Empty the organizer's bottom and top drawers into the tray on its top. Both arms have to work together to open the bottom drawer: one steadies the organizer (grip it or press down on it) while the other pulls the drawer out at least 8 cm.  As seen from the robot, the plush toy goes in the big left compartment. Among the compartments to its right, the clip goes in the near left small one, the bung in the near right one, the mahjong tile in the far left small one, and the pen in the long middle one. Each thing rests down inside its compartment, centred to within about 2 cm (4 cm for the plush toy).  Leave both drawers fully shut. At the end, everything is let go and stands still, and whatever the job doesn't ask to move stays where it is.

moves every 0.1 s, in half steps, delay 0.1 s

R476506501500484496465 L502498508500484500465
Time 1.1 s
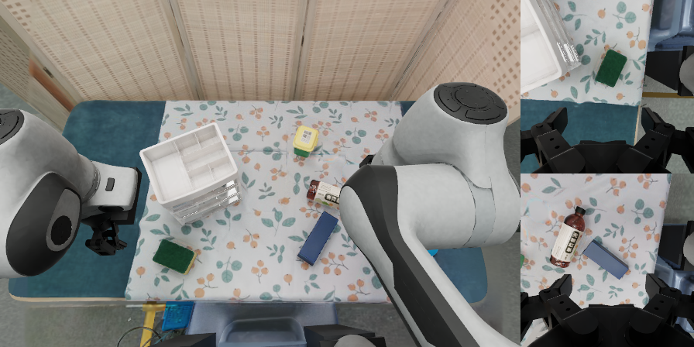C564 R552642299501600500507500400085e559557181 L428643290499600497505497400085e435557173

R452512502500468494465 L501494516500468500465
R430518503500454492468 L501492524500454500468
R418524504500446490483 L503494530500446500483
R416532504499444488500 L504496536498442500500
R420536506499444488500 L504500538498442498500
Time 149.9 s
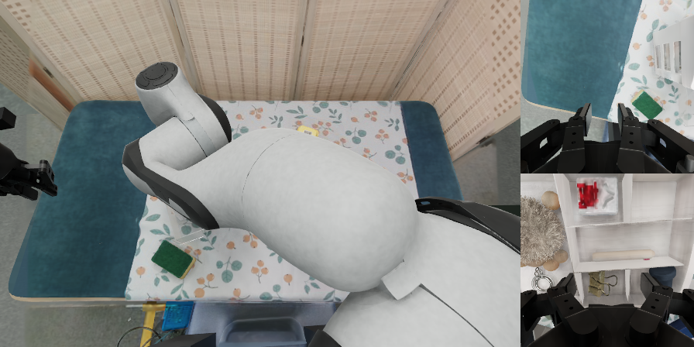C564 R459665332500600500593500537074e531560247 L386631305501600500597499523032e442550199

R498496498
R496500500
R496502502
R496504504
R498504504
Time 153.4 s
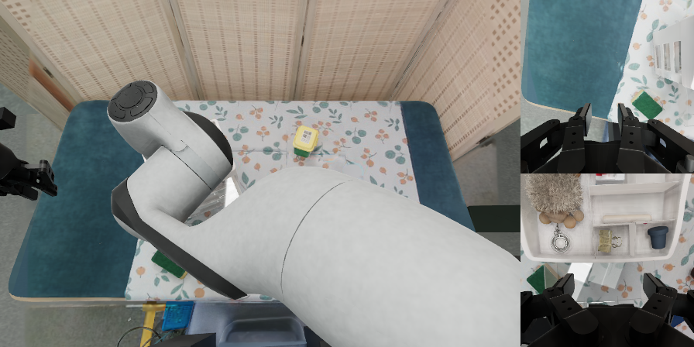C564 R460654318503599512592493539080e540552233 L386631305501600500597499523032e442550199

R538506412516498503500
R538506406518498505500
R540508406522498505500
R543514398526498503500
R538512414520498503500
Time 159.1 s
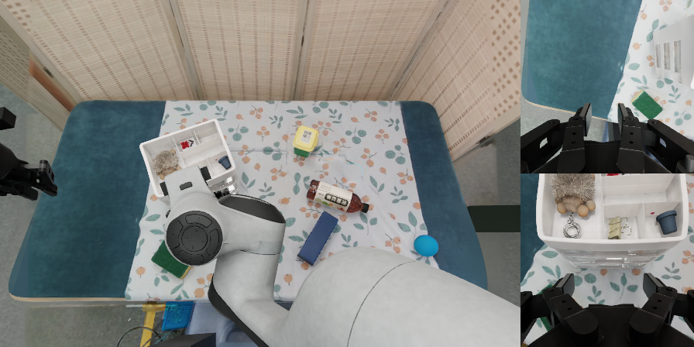C564 R461659308480587545592501538080e551549220 L386631305501600500597499523032e442550199

R555396438467502485500
R540414450476500489500
R528444463484500493500
R519484473490500498500
R517512477490500498500
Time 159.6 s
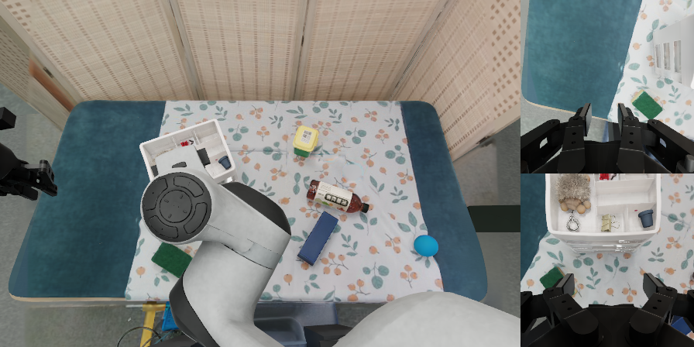C564 R466642303486592536593500537080e562549212 L386631305501600500597499523032e442550199

R515520479490498498500
R515520479490498498500
R513516483492500498500
R509510488
R504502492
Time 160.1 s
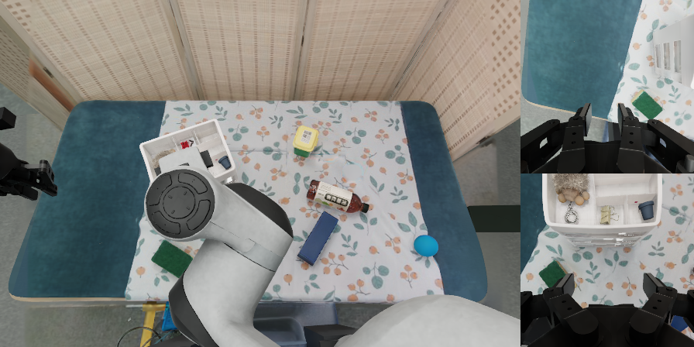C564 R468644301487594533593500537080e563549211 L386631305501600500597499523032e442550199

R502498496
R502496498
R502496498
R502496498
R502496498
R502496498
R502496498
R502496498
hold
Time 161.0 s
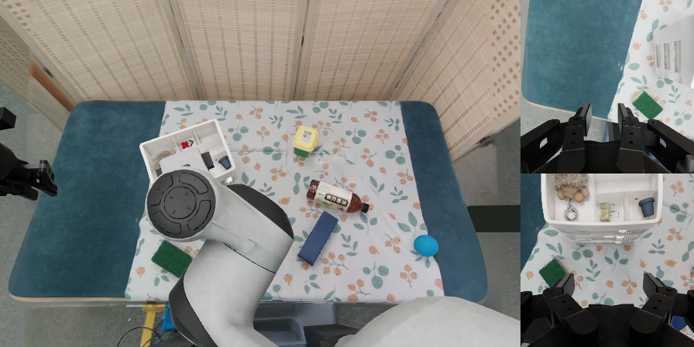C564 R468644300487594532593500537080e563549211 L386631305501600500597499523032e442550199

hold
hold
hold
hold
hold
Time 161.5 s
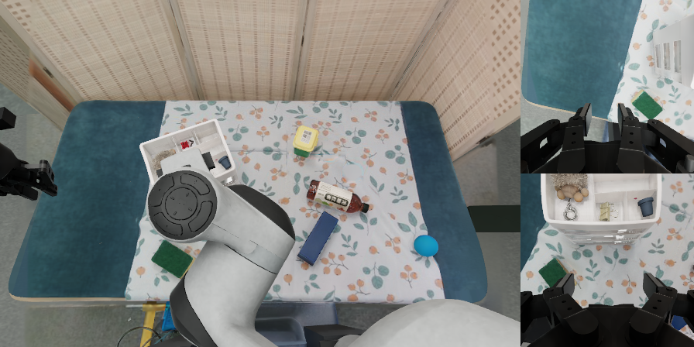C564 R468644300487594532593500537080e564549210 L386631305501600500597499523032e442550199

hold
hold
hold
hold
hold
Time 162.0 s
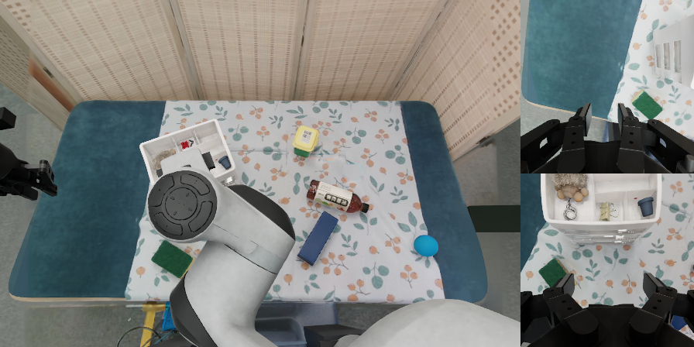C564 R468644300487594532593500537080e564549210 L386631305501600500597499523032e442550199

hold
hold
hold
hold
hold
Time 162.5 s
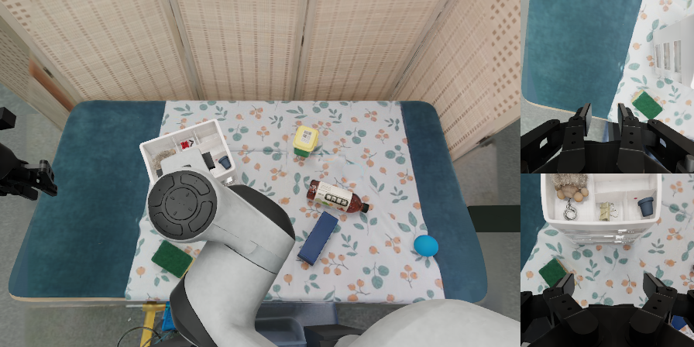C564 R468644300487594532593500537080e564549210 L386631305501600500597499523032e442550199

done
